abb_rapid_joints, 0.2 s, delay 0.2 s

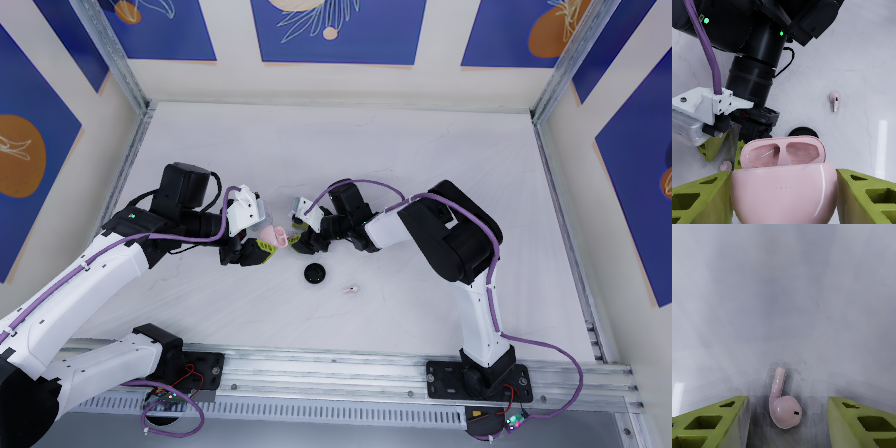R joints 40 123 60 25 -35 -24, 316 88 16, 11 86 -50, 99 -13 -1, 41. L joints -21 60 46 -36 38 39, 215 109 184, 24 -75 -62, -96 -29 -2, 50. Camera -132 -38 836, 50 3 -86, 4 -100 -1
T_ROB_R: MoveAbsJ [40.2,122.7,59.8,25.1,-35.4,-23.8], vmax, fine, tool0;
T_ROB_R: g_MoveTo 41.3;
T_ROB_L: MoveAbsJ [-21.3,59.8,45.7,-36.0,37.9,38.8], vmax, fine, tool0;
T_ROB_L: g_MoveTo 50.0;

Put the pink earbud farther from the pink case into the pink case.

T_ROB_R: MoveAbsJ [40.3,122.7,59.6,25.1,-35.4,-23.8], vmax, fine, tool0;
T_ROB_R: g_MoveTo 42.2;
T_ROB_L: g_MoveTo 11.2;
